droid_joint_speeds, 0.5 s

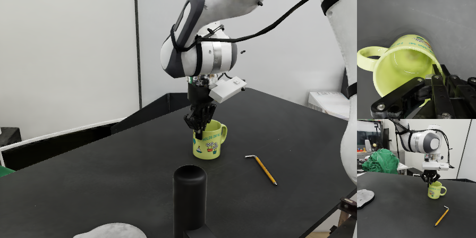R joints -9 37 -12 -106 13 142 -40, 604 -223 80, 0 0 -100, -19 98 0, 6. Camera -108 513 625, 66 -61 -43, -68 -74 0

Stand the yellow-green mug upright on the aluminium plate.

[0.19, -0.29, -0.11, -0.18, -0.04, -0.11, 0.43, 1.00]
